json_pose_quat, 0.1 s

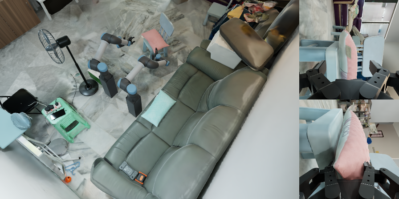R 890 92 326, 70 72 0, 1 -1 100, 45. L 825 479 334, 92 -38 0, 0 0 100, 85. Camera -780 -1187 2771, 34 29 -89, 64 -77 0
{"right": {"position": [0.890, 0.092, 0.326], "rotation": [0.262, 0.269, 0.655, 0.656], "gripper": 0.045}, "left": {"position": [0.825, 0.479, 0.334], "rotation": [0.587, 0.588, 0.395, 0.392], "gripper": 0.085}}

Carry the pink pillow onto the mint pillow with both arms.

{"right": {"position": [0.891, 0.092, 0.328], "rotation": [0.264, 0.267, 0.654, 0.657], "gripper": 0.004}}
